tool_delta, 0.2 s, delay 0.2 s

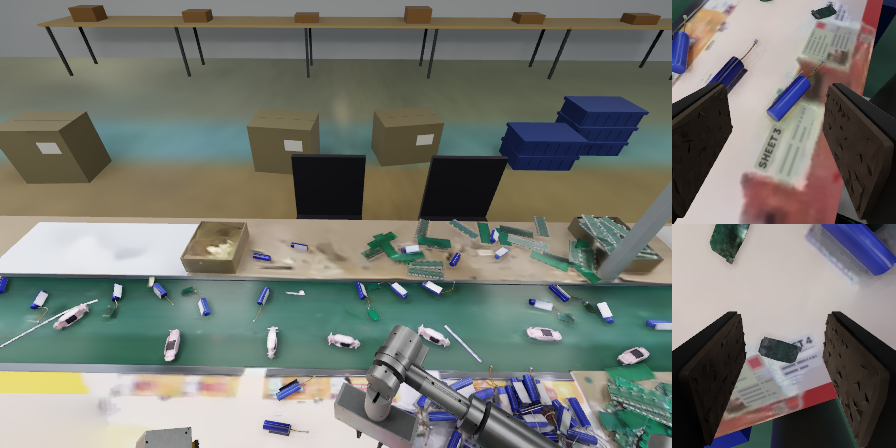R 76 793 220, 1 100 3, 90 0 -43, 38. L -210 772 157, 71 65 27, 35 1 -94, 45. Base. Camera 890, 0 66 75, 100 0 0

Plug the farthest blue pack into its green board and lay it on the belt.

R483500512500496475501 L500501506496500503499 B500500500
